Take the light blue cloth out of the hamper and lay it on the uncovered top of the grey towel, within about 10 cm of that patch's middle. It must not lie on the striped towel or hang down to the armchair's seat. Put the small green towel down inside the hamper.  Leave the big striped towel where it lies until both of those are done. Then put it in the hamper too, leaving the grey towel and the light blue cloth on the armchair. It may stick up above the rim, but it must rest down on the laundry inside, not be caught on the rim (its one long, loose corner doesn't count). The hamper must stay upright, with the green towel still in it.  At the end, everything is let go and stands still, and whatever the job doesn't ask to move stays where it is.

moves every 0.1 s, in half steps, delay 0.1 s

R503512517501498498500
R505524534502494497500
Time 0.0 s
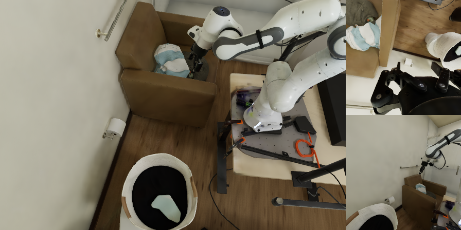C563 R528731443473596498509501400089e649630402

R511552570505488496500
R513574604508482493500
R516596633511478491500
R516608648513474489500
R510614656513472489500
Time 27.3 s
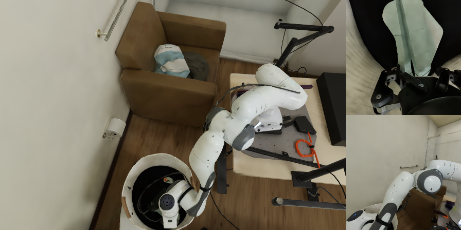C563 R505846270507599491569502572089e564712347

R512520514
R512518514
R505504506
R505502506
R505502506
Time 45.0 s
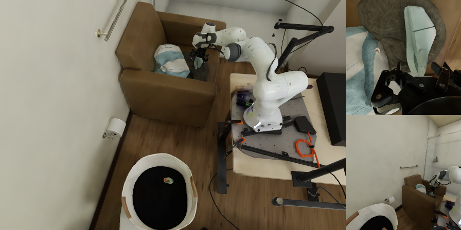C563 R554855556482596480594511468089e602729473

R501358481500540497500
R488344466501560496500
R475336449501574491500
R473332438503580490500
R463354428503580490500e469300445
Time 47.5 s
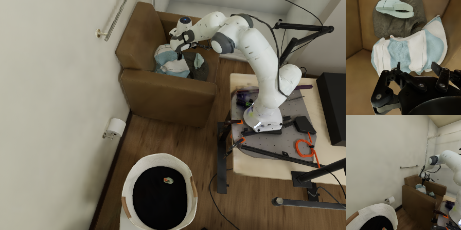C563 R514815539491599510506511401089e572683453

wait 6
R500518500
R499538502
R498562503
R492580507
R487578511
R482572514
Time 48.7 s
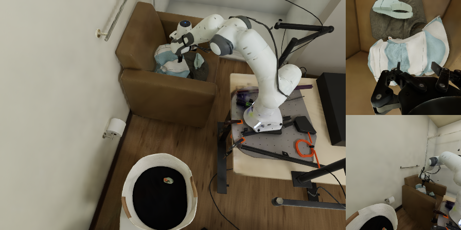C563 R516824538492599510506511401089e571688454

R481558516
R481548516
R482536514
R483528513
R486522512
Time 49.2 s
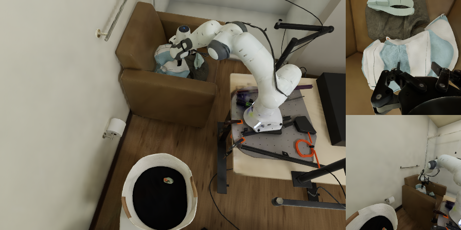C563 R515832539493599511506511401089e570695455

R486518512
R489518512
R489518512
R490520510
R490522510
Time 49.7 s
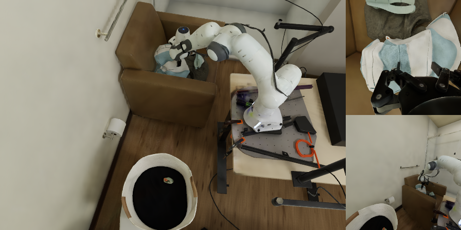C563 R514833539493599511506511401089e570698455

R493524510
R491528509
R492530507
R494532505
R495536504
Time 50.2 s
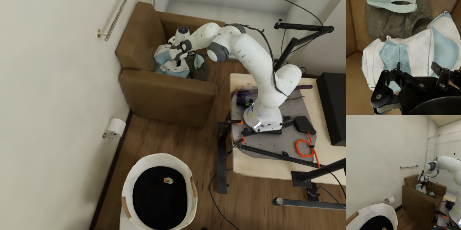C563 R513834540492599512506512401089e570699455

R495538504
R496540502
R494542501
R496540499
R495538496
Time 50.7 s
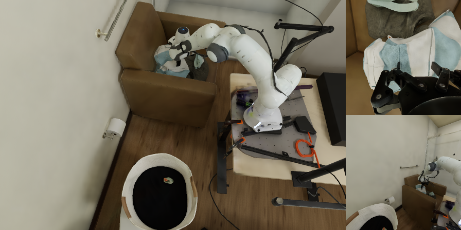C563 R513835541492599512506513401089e570701456

R496538495
R498536493
R499536492
R499534492
R499534492
R499534492
R499534492
R499534492
R499534492
R499534492
R499534492
R498530499
R498526506
R498526506496500502460
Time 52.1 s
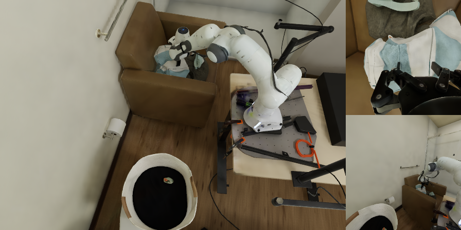C563 R513835542492599512506513401089e570701456

R499526504494500501460
R500526500494500501460
R499532492493500500460
R500532493494500501460
R499532494494500501460
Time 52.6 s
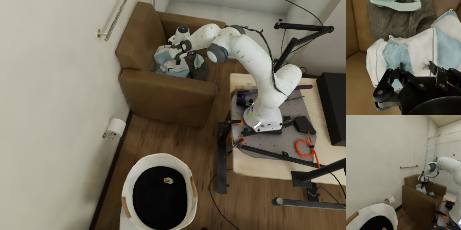C563 R513834543491599513505513401075e570702456

R499532494494500501460
R499532494
R499532494
R499532494
R499530494
R499530494
R499532494
R499530494
R499530494
R499530494
R499532494
R499530494
R499530494
R499530494
R499530494
R499530494
R499530494
R499530494
R499524494
R499516494
R499508494
R499502494
R499494494
R499486494
R499480494
R499474494
R499468494
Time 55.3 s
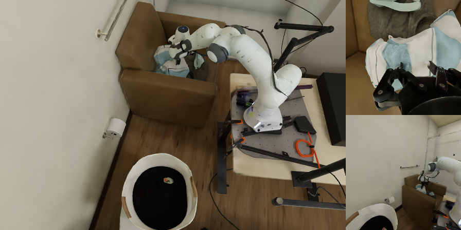C563 R512834543491599512505512401074e571701456

R501462496
R501458496
R502454497
R504456495497500500460
R506460492496498499460
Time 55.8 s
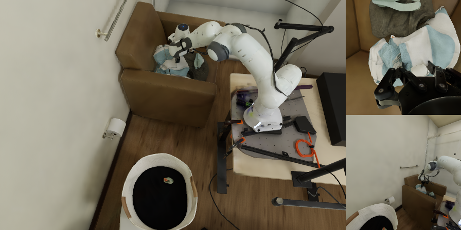C563 R512830544491599512505513401067e571698456

R507460490496498499460
R507454490496498499460
R507450490
R505448489
R505446489
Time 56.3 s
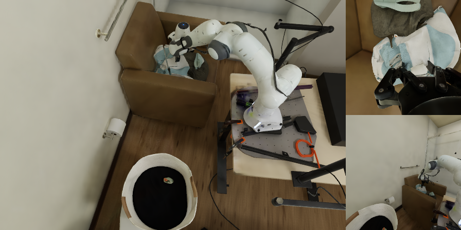C563 R512826544490599513504513401066e571695456

R505444489
R507444490
R509442491
R509438494
R508436496
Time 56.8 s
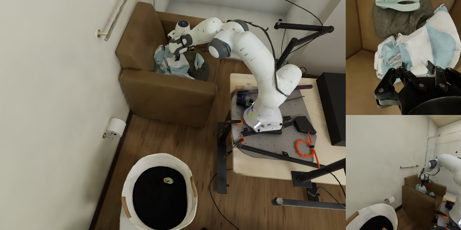C563 R511823543490599512504512401066e571692455

R510426497
R509422494497498498460
R508418493497496498460
R508414493497496498460
R508414493
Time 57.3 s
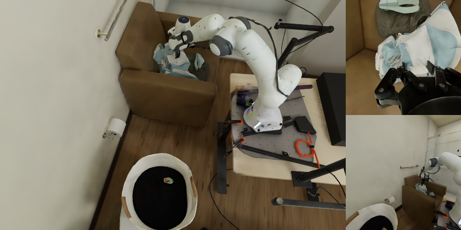C563 R511816543490599512504512401065e572687454

R509414491
R510414493
R510414493
R510420493
R510424493
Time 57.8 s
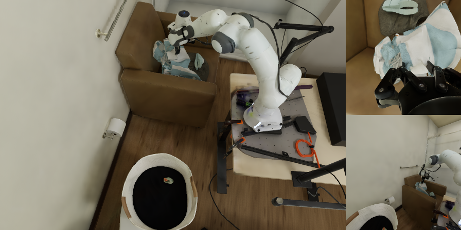C563 R511806544490599511503512401065e573681452

R510438493
R510452493
R510462493
R512466494
R510470497
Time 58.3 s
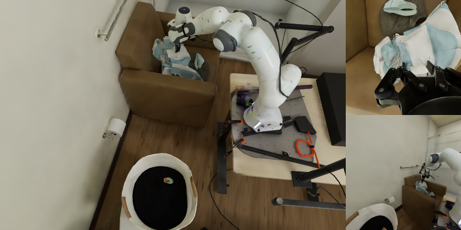C563 R511801543490599511504511401065e574677451

R507476498
R503486500
hold
R500504500
R499508502
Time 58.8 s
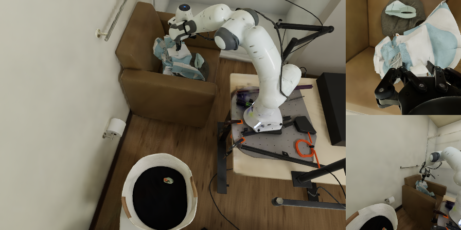C563 R513796542491599510505511401065e575673450

R498506503
R496504505
R495504504
R495504504
R495504504
R495502504
R495504504
R495482504
R494462501
R494430498
R496402495
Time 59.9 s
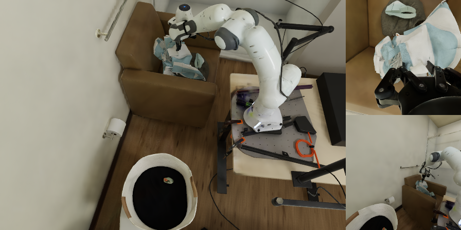C563 R512795542491599511506511401065e575672449

R499382487
R505374484
R508376479
R513380475497504498490
R514386473498506496490
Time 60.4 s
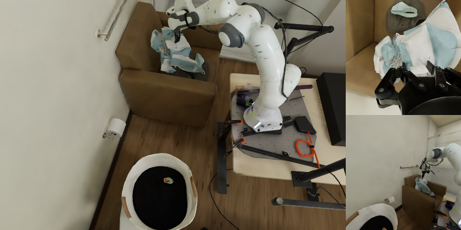C563 R509774543489599511508512401065e579663445

R516388472498506496490
R514388473498506496490
R513388472497506498490
R513388475497506498490
R512386477498506499490
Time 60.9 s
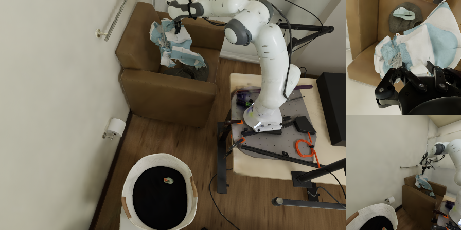C563 R510754541490599511508512401065e583655440

R510388480498506499490
R506390482
R503408485
R501426488
R501454491
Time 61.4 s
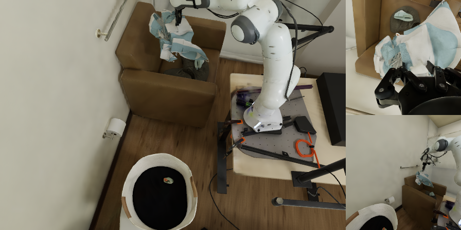C563 R510736538490599511507511401065e587649436

R502476494
R502488497
R502492497
R501492498
R498490499
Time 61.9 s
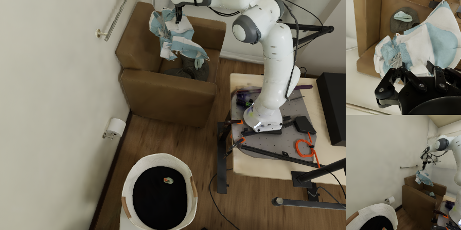C563 R511734538490599510507511401065e588648436

R498492499
R497494500
hold
hold
hold
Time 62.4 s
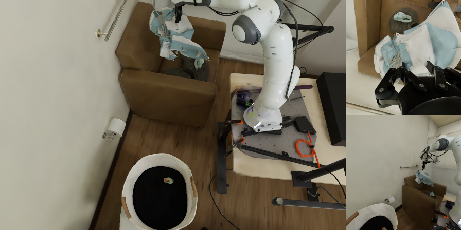C563 R510732538491599511505511401065e587647435

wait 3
R496498482
R492492464500498500490
R484482424498496499490
R480472389
R477464355498494499490
R480458334496494499490
R484460325496494499490
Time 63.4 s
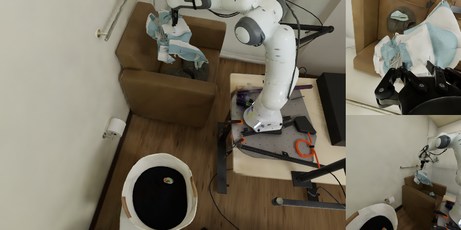C563 R505729525492599511507511401065e589644429

R487464325496494499490
R490470327
R491474330497496500490
R488478330497494500490
R486478329497494500490
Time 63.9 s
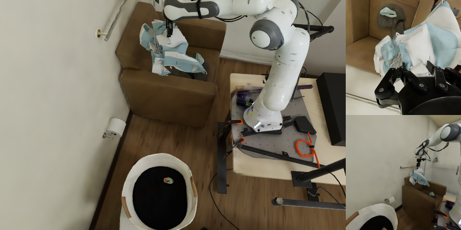C563 R498722495493599509511509401064e596635417

R485480331497492500490
R484482329498492499490
R482486331498492499490
R481488333498494499490
R482492335498494499490
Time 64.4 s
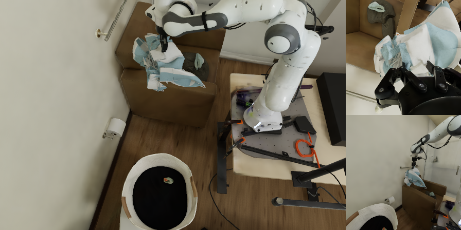C563 R491718463494600507515507401064e602631408

R482492338498494499490
R484492339498494499490
R485492341501494498490
R488494340501494498490
R491494340501494498490
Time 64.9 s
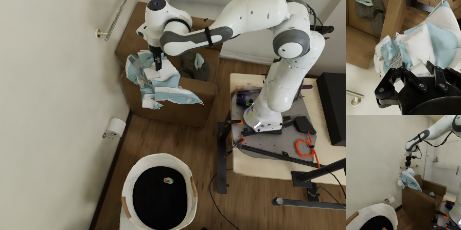C563 R484717432495600505519506402064e604630402

R494494339498494499490
R497494342498494499490
R497492342498494499490
R497492342500494497490
R497492342500494497490
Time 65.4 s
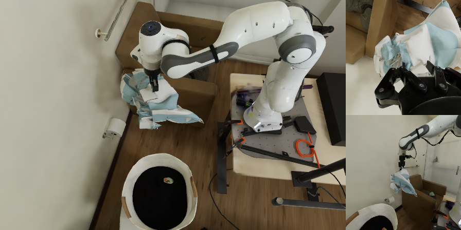C563 R482716400496600504522505403064e604630397

R494492342500492497490
R493496341500492497490
R490500341500492497490
R491502340498494496490
R491504340498494496490
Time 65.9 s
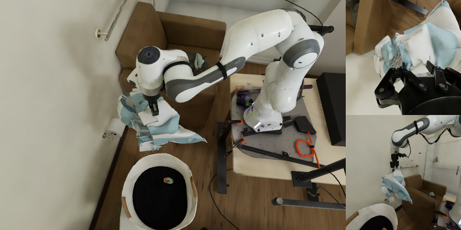C563 R482714369496600503526504404064e601631393

R492504338498494496490
R492504338498494496490e447528457
R493504336498494496490e444532451
R493502334498494496490
R494502332498494496490
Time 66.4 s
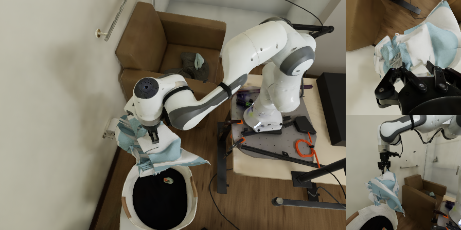C563 R484715335498600502530503405064e594636385

R492504335498494496490
R491504340498494496490
R489506343498494496490
R488506360498494496490
R487506376498494496490
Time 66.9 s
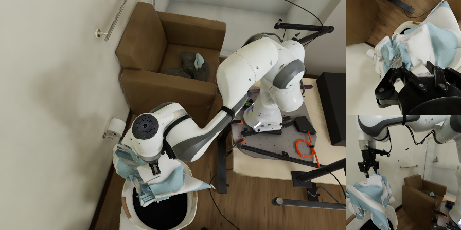C563 R485714309498600501533502406064e586642376

R487504406498496496490
R486504428
R489502455
R490502473
R493502482
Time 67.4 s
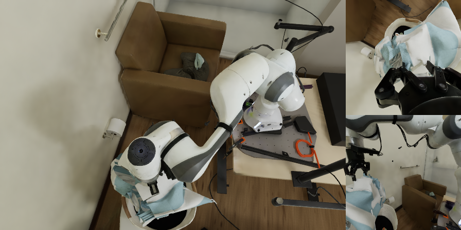C563 R484715294499600501534501406064e579650369

R497502488
R499502487
R501502488
R500502493
R500502497
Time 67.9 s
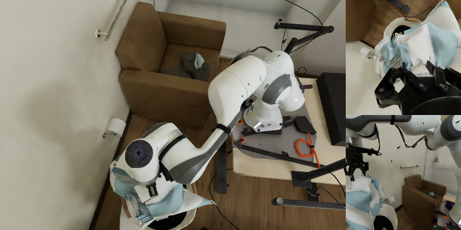C563 R483715293500600501535501406064e577652368

hold
hold
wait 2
R503520502
R503542502
R505576504
